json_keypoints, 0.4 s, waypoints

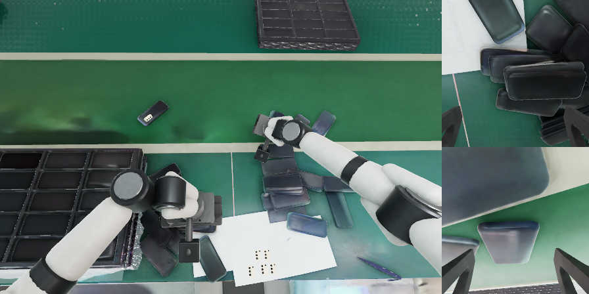R 612 -78 30, 47 -19 -86, 42 91 3, 70. L 302 180 139, -3 0 -100, 1 100 0, 90. Camera 187 128 754, 45 -3 -89, -4 -100 2
{"right": {"points": [556.0, -55.2, 133.6, 593.3, -118.6, 28.7, 630.7, -37.2, 31.1]}, "left": {"points": [305.4, 179.7, 258.5, 303.2, 234.3, 138.4, 301.5, 124.8, 138.6]}}

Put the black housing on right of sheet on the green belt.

{"right": {"points": [537.2, -71.7, 150.2, 582.0, -131.4, 46.1, 610.0, -46.4, 47.9]}, "left": {"points": [305.4, 179.7, 258.5, 303.2, 234.2, 138.4, 301.5, 124.8, 138.6]}}
